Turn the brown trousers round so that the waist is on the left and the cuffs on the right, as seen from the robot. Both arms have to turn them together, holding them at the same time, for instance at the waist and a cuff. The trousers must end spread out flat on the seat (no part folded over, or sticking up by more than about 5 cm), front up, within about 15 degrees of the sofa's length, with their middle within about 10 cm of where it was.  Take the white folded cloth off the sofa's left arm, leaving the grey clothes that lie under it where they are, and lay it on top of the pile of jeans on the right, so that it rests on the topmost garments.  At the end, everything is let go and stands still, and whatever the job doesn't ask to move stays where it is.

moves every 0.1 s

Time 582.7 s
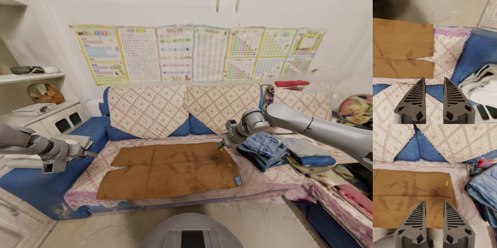C530 R561622384493587549599500513060e622556285 L353624366492582557401500487060e379530243 E500530

B521495497
B521495497
B521495497
B521495497
B522494497
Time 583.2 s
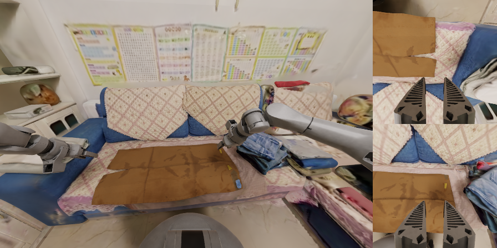C530 R561625387494587549599500513060e621560288 L353628369493582557401500487060e378533246 E500530

B522494497
B522494497
B522494497
B522495497
B521495497
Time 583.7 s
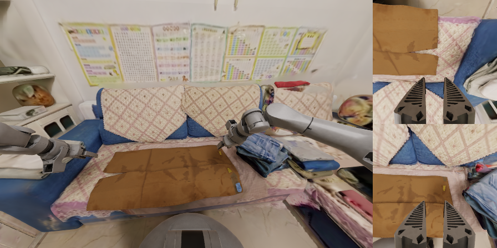C530 R557623382493587549599500514060e618557284 L349625363492582557401500486060e376531240 E500530

B521495497
B521495497
B521494497
B522494497
B517495498
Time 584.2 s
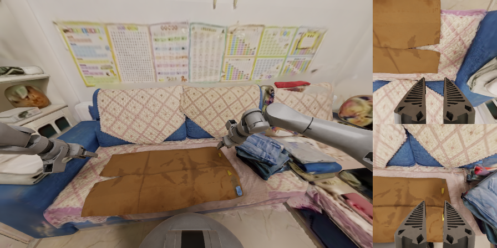C530 R559624384493587549599500513060e620558285 L351626365492582557401500487060e377532242 E500530

B512496499
B508498499
hold
hold
hold
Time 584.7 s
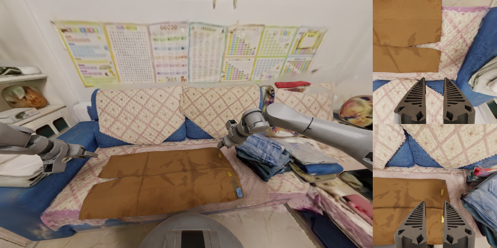C530 R565625385493587549599500513060e626559287 L356627367492582557401500487060e383533245 E500530

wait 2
L493515508
L486530517
L482536525502500501491
L481528538505499501491
L483530542507499501491e500542527
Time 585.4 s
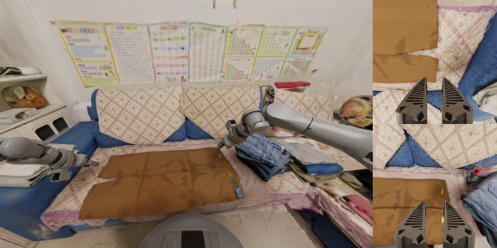C530 R565625385493587549599500513060e626559287 L350648368491585552401498486049e384537255 E500530

L486537542507500500495e503552527
L500536539506500498494e506548525
L507523533506500497500
L503521516503500498500
L502522507
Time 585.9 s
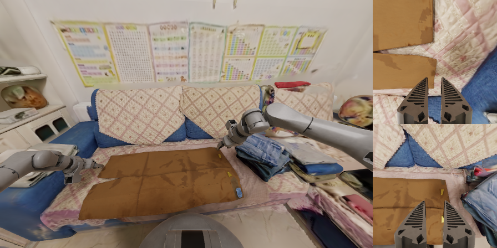C530 R565625385493587549599500513060e626559287 L346665378491582556401499486043e386553264 E500530

L502510506
L502502504
L501499503
hold
hold
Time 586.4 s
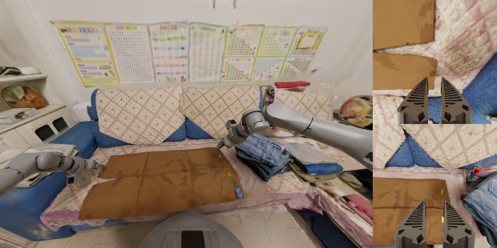C530 R565625385493587549599500513060e626559287 L347667379492582557401500486043e387555266 E500530

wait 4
L500501500
L500502501
L500502502
L500501503
L500501503500501500500
L501501503
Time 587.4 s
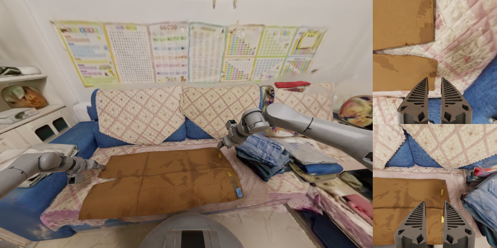C530 R565625385493587549599500513060e626559287 L347668379492582557401500487043e387556267 E500530

L500500503
L500501502
L500501502
L500501502
L500501502500501500500
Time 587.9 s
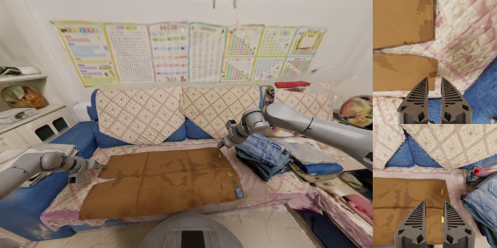C530 R565625385493587549599500513060e626559287 L347669380492582557401499488043e388556268 E500530

L500502502
L500501504
L500501503
L500501503
L500501502
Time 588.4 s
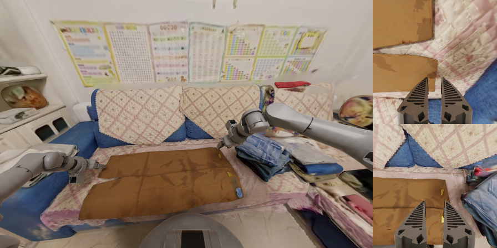C530 R565625385493587549599500513060e626559287 L347670381493582557401499488043e388557270 E500530

L501501502
L500502501
L500502500
hold
L500502500
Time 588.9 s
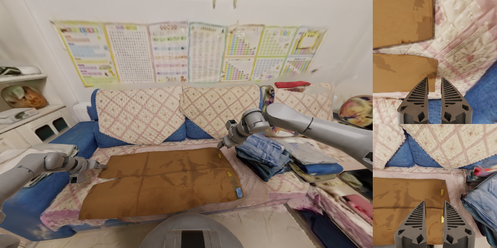C530 R565625385493587549599500513060e626559287 L347671381493582557401499488043e389557270 E500530

L500502500
L500503500
hold
L501501501
L500502501
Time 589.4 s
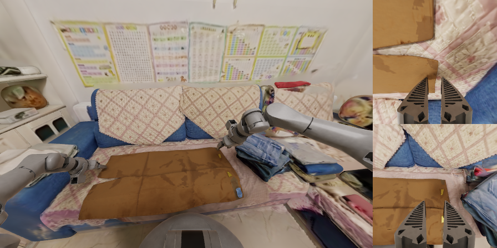C530 R565625385493587549599500513060e626559287 L347672381493582557401500488043e389558271 E500530

L500503500
hold
L500500500
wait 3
L500501500
L500502500
L500503500
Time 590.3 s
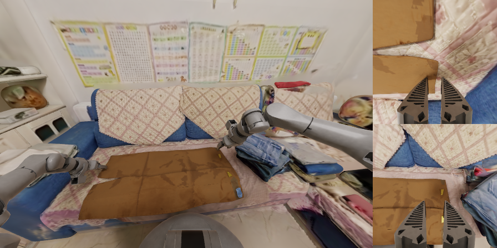C530 R565625385493587549599500513060e626559287 L347673382493582557401500488043e389558271 E500530

L500503500
L500503500
L500504499
L500504499
L500504499
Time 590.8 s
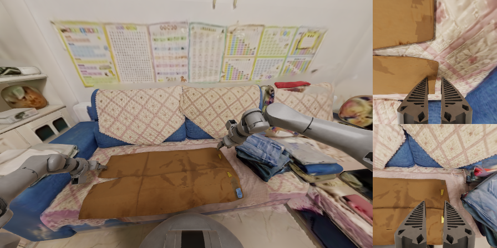C530 R565625385493587549599500513060e626559287 L347673382493581558401500488043e390559272 E500530

L500503499500500500460
L500503498500500500460
L499503496499500500478
L502505494498500499492
L501502496499500500492
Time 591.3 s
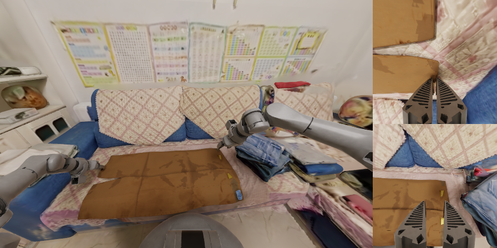C530 R565625385493587550599500513060e626559287 L347673383493581558401499488009e390559272 E500530

L501502496499500500492
L500502497
L500502498
L500502498
L500502498
L500502498
L500501498
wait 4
R498506500498501500500 L498489499
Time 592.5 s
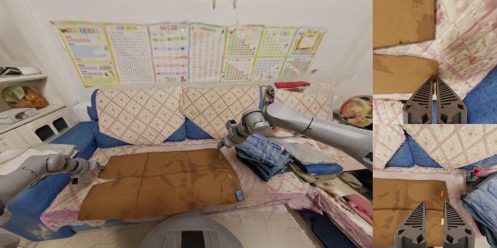C530 R565626385494587549599500513060e625558287 L347673382493582557401500488009e389558271 E500530

R497510501495501500500 L496477499499500502492
R494511504493501500494 L493462500499500504492
R492514505492501499494 L491454500498500505492
R490518506492501499493e483490526 L490447499498501507492
R488519509492502500500 L492441500498501507492
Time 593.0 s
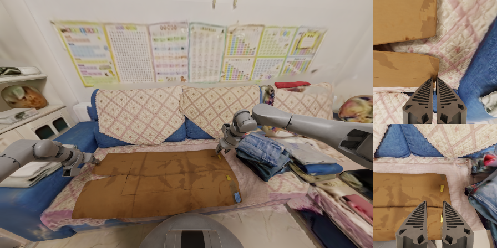C530 R563636385496593536600500510051e620556296 L345653380488583554401493489009e386548266 E500530

R486525508492502500495 L494441500497500508492
R485533504492501499500 L497440501497500509492
R485538501492500499500e476501520 L500437504497500509492
R485542499492500500500e476500519 L500437504497500510492e499487502
R490531506495501500495 L502436506498500509492e500489505
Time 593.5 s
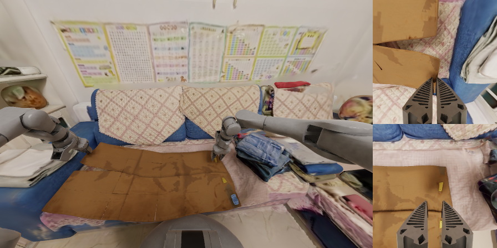C530 R558654386498597522600500507046e608557306 L345626378476585547403478489009e384537264 E500530

R494528505495501500495 L503439505498500509492
R497527500495500499500 L503444506499500508492
R498526496495500499500 L503448509500500507492
R498520496496500500500e486499508 L499447510502499506492
R499517496496500500500e489497507 L497443513505498505492
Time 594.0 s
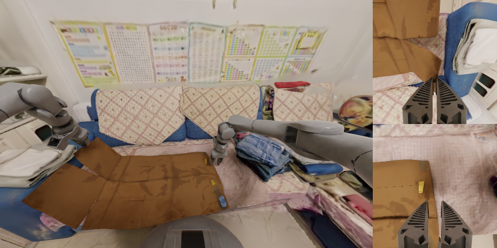C530 R557666386499599515600500506042e599560310 L348610377466586539406467492009e385526268 E500530

R497503503 L496455514506499503492
R496499502 L497472512505500501492
R498500499 L498490506
L498494503
L497495503
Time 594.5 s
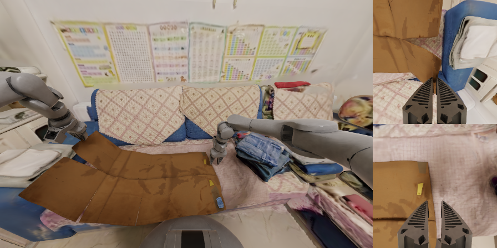C530 R557667387499599514600500505042e597559311 L348602379465584542406466490009e385522268 E500530

L497495503
L498497503
L499498502
hold
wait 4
R497502490
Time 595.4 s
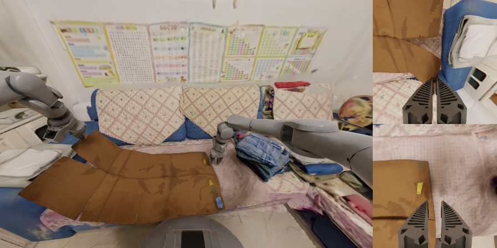C530 R556666386499599514600500506042e598559311 L347601380465583543407466490009e385522268 E500530

R494504481500501499500
R495505480500503499500
R496507481
R499505489e509495496
R501503495e505494500
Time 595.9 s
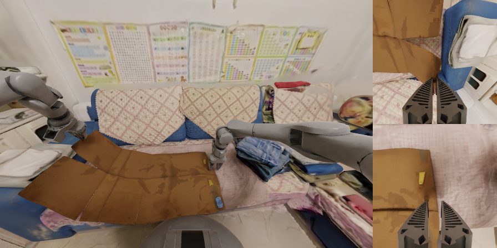C530 R554669378500599513600499504042e603560308 L347601380465583543407466490009e385522268 E500530

R500496505
R499497504
R499499503
R499499502
R499499502
